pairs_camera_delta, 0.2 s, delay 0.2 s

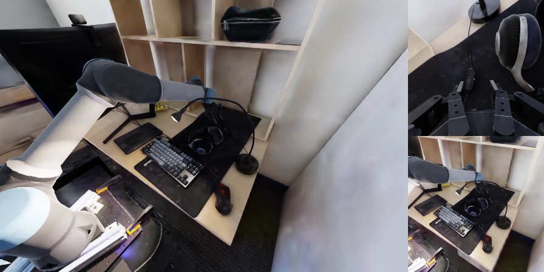R 91 -105 841, 52 85 3, -85 52 -10, 36. Camera 554, 0 -76 -65

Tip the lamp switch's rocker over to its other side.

position x=+41 y=+37 z=+14 rotation rx=+0.1 ry=+0.1 rz=+0.0
